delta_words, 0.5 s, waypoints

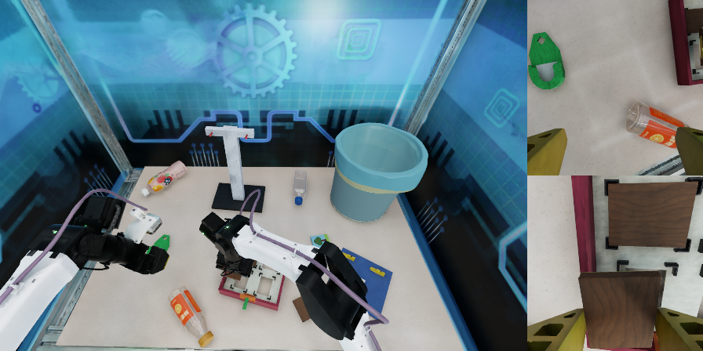R -94 738 324, -8 99 11, 97 11 -23, 45. L -303 617 305, 25 91 33, 92 -11 -38, 76. Camera 807, -1 72 69, 100 1 0

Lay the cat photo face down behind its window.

R right 14 down 23 near 15 tipnear 4 cw 1 tipright 4 close 45 L ccw 1 close 1
